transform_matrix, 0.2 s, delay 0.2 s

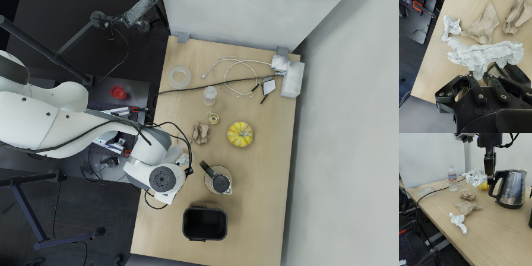R 445 -191 174, 4 -5 -100, 87 48 1, 29. Camera 515 -94 1058, -1 11 -99, 99 11 1
matrix: -0.482 0.875 0.044 0.445 0.873 0.484 -0.053 -0.191 -0.068 0.013 -0.998 0.174; gripper: 0.029

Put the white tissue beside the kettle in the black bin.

matrix: -0.329 0.944 0.004 0.494 0.941 0.328 -0.081 -0.292 -0.078 -0.023 -0.997 0.202; gripper: 0.000
